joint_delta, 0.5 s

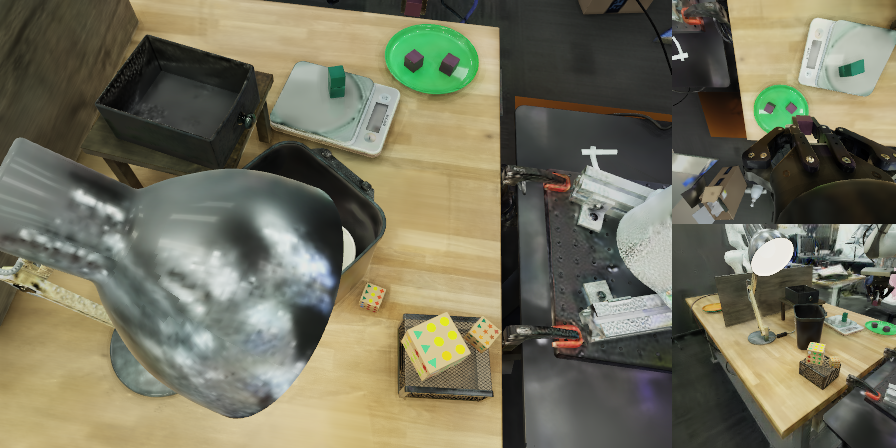R joints -24 14 -16 -131 5 141 46, 391 -345 151, -6 2 -100, 100 -2 -6, 27. Camera 439 331 691, 4 -44 -90, -99 -13 2

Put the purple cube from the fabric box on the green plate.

R437577506503551587379473
